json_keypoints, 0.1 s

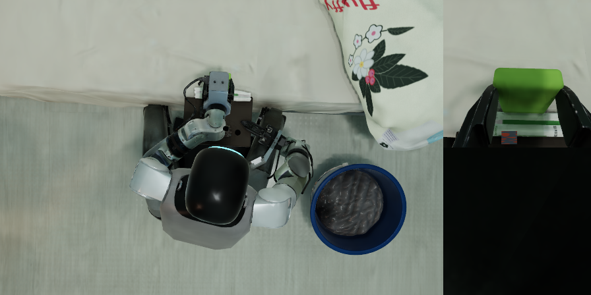R 183 -43 441, 25 97 -6, 7 4 100, 20. L 281 55 527, 77 13 -62, 16 -99 0, 50. Camera 145 3 1895, -3 0 -100, 25 -97 -1
{"right": {"points": [153.6, -159.4, 447.4, 181.8, -44.1, 420.7, 184.7, -42.5, 460.6]}, "left": {"points": [188.1, 39.3, 601.0, 286.5, 20.0, 526.4, 275.3, 89.2, 526.6]}}

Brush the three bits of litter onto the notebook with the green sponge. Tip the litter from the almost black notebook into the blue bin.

{"right": {"points": [153.8, -159.6, 447.4, 182.7, -44.0, 430.7, 184.2, -43.2, 450.6]}, "left": {"points": [166.2, 33.9, 598.9, 260.7, 37.8, 523.6, 255.1, 66.8, 524.0]}}
